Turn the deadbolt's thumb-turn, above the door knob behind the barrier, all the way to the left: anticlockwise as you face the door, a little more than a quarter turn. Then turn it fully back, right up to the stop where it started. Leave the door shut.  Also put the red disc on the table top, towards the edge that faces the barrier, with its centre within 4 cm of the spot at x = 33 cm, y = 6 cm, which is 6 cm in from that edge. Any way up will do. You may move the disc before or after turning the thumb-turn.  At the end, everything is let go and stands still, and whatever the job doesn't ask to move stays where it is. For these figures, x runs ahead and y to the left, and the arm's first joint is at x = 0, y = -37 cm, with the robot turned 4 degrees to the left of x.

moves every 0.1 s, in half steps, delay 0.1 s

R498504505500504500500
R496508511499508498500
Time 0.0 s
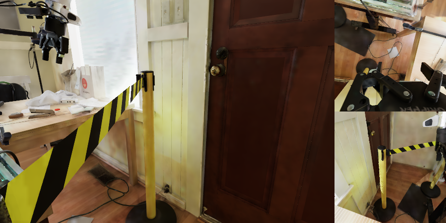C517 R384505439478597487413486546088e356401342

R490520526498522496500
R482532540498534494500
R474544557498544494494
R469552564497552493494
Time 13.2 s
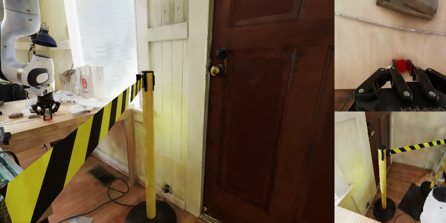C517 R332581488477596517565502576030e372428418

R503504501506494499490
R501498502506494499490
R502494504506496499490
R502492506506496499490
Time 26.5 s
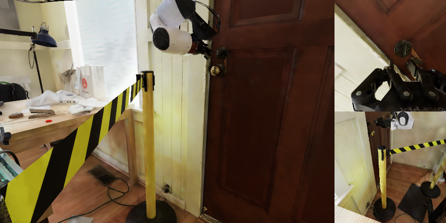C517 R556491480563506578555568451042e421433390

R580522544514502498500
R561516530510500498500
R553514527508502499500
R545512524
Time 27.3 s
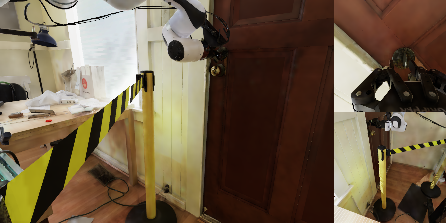C517 R566491488563499578556570456042e429449395

R527520512
R528518514
R524520511
R521520508
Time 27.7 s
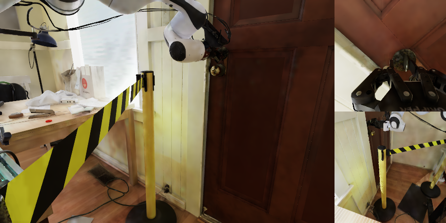C517 R568491490563498577556570456042e430452396

R519520505
R518520501
R515520500
R514520498
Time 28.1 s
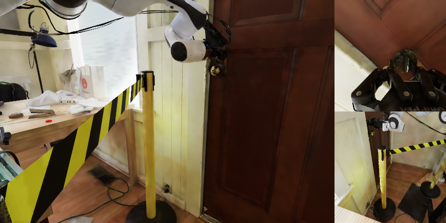C517 R569491491563498577556571456042e430455397

R512520497
R512520497
R509516496
R507512497
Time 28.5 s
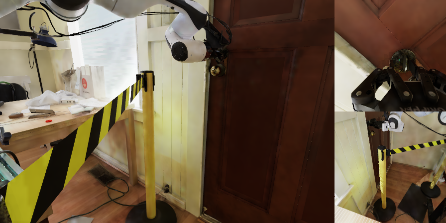C517 R570493491563500577555570455042e431457397

R506506498
R503500497
R503498497
R501496497
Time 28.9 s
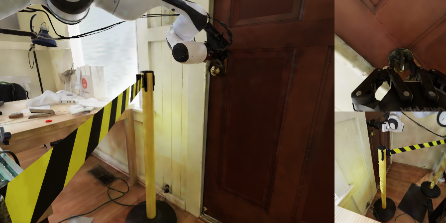C517 R571494491564500577555570455042e432459397

hold
hold
hold
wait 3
R497500499498500501460
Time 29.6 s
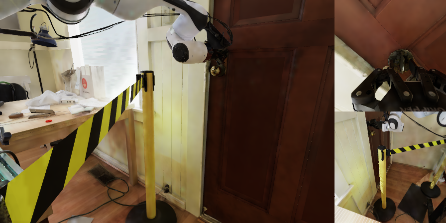C517 R571494491564500577555570455042e432459397

R497500499498500501460
R497500499500500500462
R498500501500500500472
R498500501500500500482
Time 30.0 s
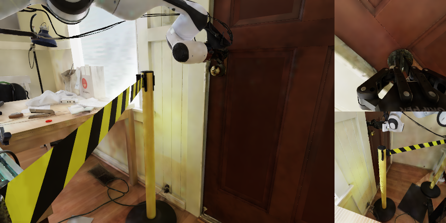C517 R571494491564500577555570455013e432459397

R496498502500498500492
R496496502500498500494
R496496502500498500494
R496496502500498500494
R496496502
R496496502
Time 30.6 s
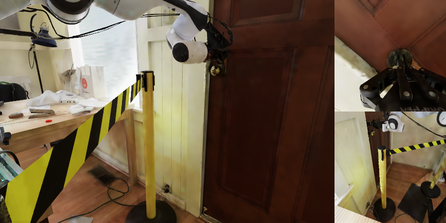C517 R571494491564501577555570454006e432459397

R496496502
R496496502
R496496502490500487494
R496496502480500474494
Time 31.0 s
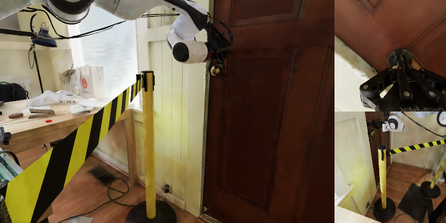C517 R571494491564501577555570454006e432459397

R497496503458500448494
R497496503442500425494
R496496502424500404494
R496496502414500391494
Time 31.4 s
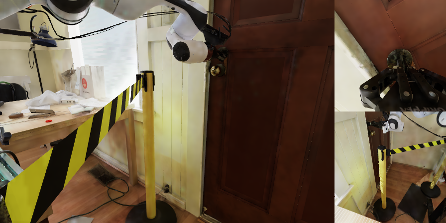C517 R571494491563501578572536441006e431458398

R498496501409500385494
R498496501407500381494
R498496501410500382494
R499496503414500385494
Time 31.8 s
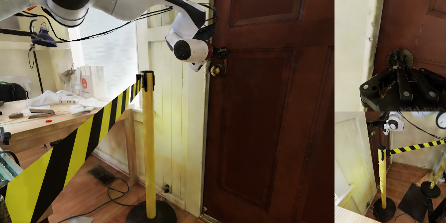C517 R570495491563502578575473440006e429458400

R501496502423500398494
R502496504433500409494
R502496504450500428494
R504494505462500442494
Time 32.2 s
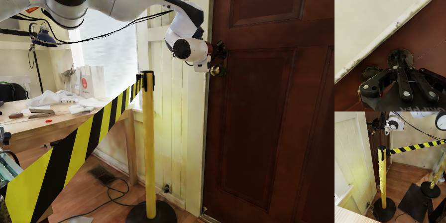C517 R570495491563503578550422463006e428458402

R504494505477500462494
R504494505487502475494
R504494505495502483494
R504494505496502485494
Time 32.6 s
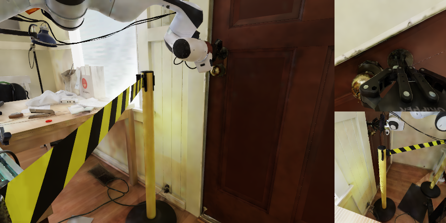C517 R570495491563503578538412473006e427458403

R504494505496500486494
R504494505496500486494
R504494505497500488494
R504494505498500490494
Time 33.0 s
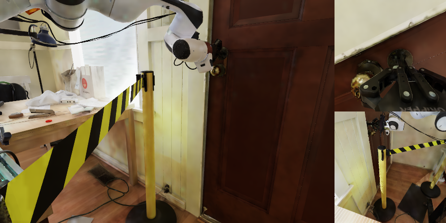C517 R570495491563502578535410473006e427458403

R504496505499500494494
R502496506
R502496506
R502496506
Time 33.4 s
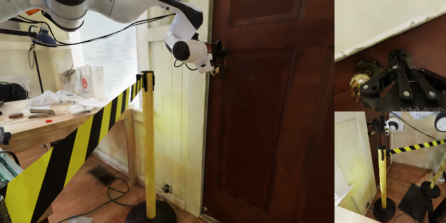C517 R570495491563501578533409474007e427458404

R502496506
R502496504
R502496504
R501496502
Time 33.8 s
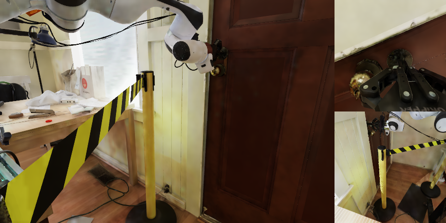C517 R570495491563500578532409474007e427459404

R501496502
R501496502
R501496502
R500496500511500515493
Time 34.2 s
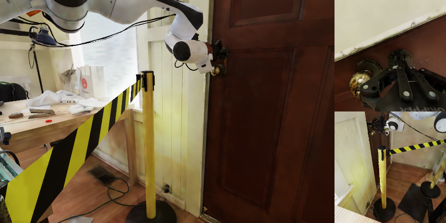C517 R571495491563500578532409474007e427459404

R500496500523500527493
R500496500545500555493
R500496500564500579494
R500496500581500602494
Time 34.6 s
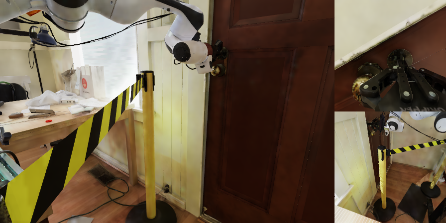C517 R571495491563499578543417464006e428459403

R500496500592500617494
R500496500598500626494
R500498500601500629494
R498498501600500627494
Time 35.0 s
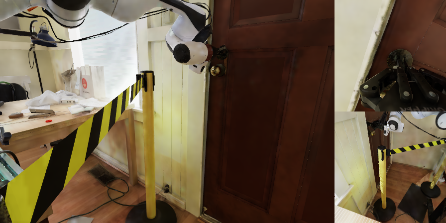C517 R571494491563499578575473439006e430459399

R498498501597498624494
R498498501587498611494
R496498502575498598494
R496498502559498577494
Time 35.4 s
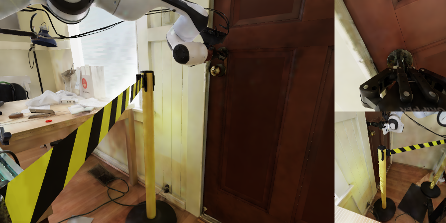C517 R571494491564499577570544444006e432459396

R496498502546498561494
R496498502529498542494
R496498502518498527494
R496498502511500519494
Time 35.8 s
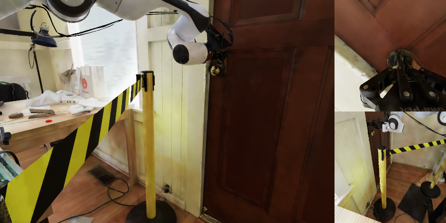C517 R571494491564499577555570456006e433459395

R496498502508500514494
R496498502506500513494
R496498502506500513494
R496498502505498511494
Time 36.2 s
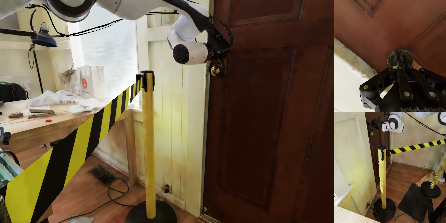C517 R571494491564499577553573457006e433459395

R496498502504498509494
R496498502502498506494
R496498502
R496498502
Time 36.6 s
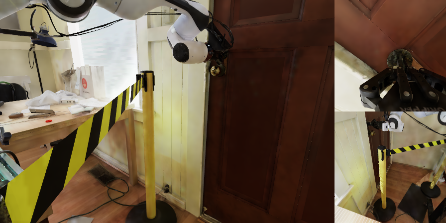C517 R571494491563500577551576458006e433459395

R496498502
R496498502
R496498502500500500521
R496498502500500500521
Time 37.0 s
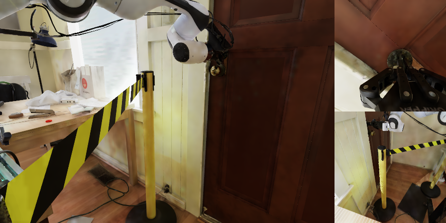C517 R571494491563500577550576459007e433459395

R496498502500500500519
R494514501497500499509
R494526501
R494528501
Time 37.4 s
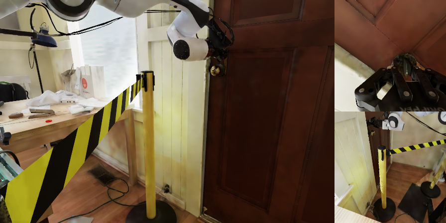C517 R571491491563499577550577460026e433459394

R494526501
R496520500
R496512502
hold
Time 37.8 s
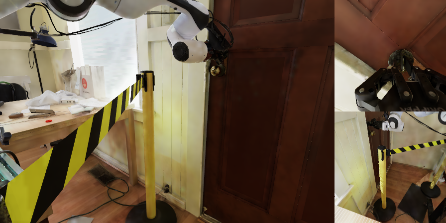C517 R571494491563501577550576459026e433459394

hold
R493496494
R487496484
R471494462500500500514
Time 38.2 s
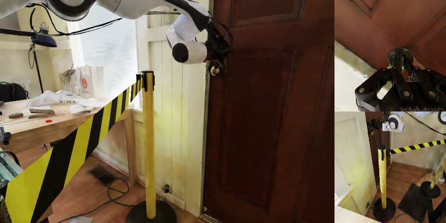C517 R570495491563500577551576459026e433457394

R459492446501500502514
R458488442499500503511
R454488444499500503511
R453488451499500503509
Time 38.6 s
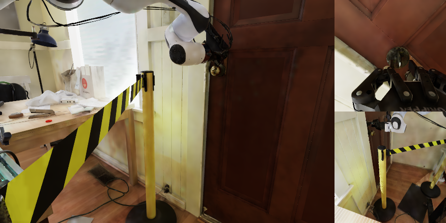C517 R567494486564499577551576459042e432450391

R454490459499498503507
R459492465
R465492469
R471492473
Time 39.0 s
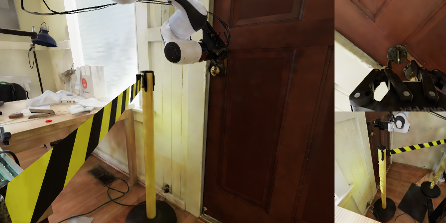C517 R562494480563500577551576458050e429442387

R475492476
R478490479
R478490479
R481490482
